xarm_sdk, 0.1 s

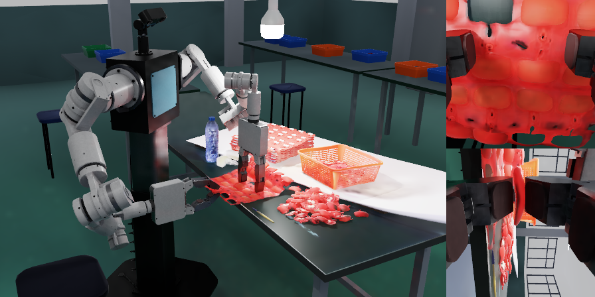R 325 -42 52, 63 78 1, 0 -1 100, 17. L 423 106 24, -2 0 -100, 79 -62 -2, 102. Camera 946 -1677 865, -32 88 -34, 94 34 0
right.set_servo_cartesian([325.5, -41.5, 51.6, 89.6, -0.5, 140.8])
right.set_gripper_position(145)
left.set_servo_cartesian([422.7, 105.6, 24.2, -179.0, 0.5, 51.8])
left.set_gripper_position(850)

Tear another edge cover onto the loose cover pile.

right.set_servo_cartesian([331.3, -44.9, 52.8, 89.7, -2.0, 140.5])
right.set_gripper_position(142)
left.set_servo_cartesian([422.5, 105.6, 24.1, -179.0, 0.5, 51.7])
